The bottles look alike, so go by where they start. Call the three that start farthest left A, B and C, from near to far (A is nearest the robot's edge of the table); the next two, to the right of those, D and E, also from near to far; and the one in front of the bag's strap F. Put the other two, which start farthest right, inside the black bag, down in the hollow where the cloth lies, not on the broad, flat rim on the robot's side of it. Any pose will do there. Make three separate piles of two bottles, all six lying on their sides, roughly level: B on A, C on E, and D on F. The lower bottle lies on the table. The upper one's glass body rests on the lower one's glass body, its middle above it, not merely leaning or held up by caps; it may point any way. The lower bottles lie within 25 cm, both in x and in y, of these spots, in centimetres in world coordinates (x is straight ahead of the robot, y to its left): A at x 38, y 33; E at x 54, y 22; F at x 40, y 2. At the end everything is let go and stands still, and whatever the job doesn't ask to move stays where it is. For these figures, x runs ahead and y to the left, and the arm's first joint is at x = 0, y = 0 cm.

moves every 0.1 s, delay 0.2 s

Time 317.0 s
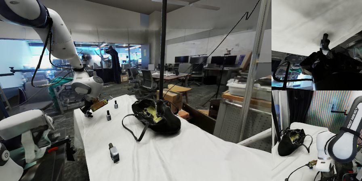C518 R390604425449582526455501411027e402459339

R499500502500500501529
R499499503500500501520
R499499503500500501511
R499499503
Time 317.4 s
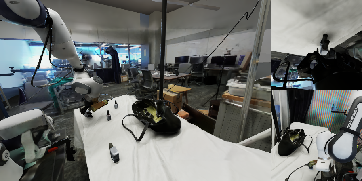C518 R390604425449582526455500411059e403459339

R499499503
R499499503
R499499503
R500500503
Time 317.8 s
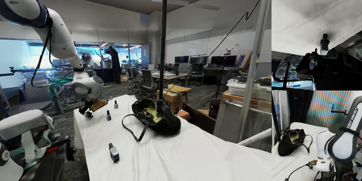C518 R390604425449582526455500411065e403459339

hold
hold
hold
R502486499
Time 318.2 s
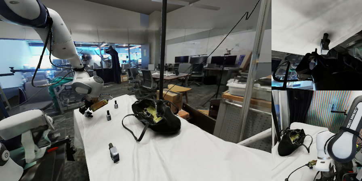C518 R390603425448581527455500411065e402459339

R504470498
R520451491500505499500
R535436483499509498500
R554438472499515497500
R565446462499519497500
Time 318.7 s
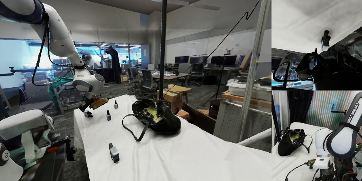C518 R392597426447580527454500411065e400456336

R572465455498522497500
R575481452498524498500
R574497454498524499500
R572508458499524500500
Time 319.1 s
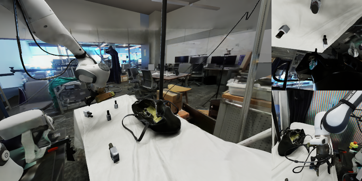C518 R413582419454581536439501420065e391449327

R566517463499521500500
R563522469500519500500
R551522479500514499500
R541519487501510499500
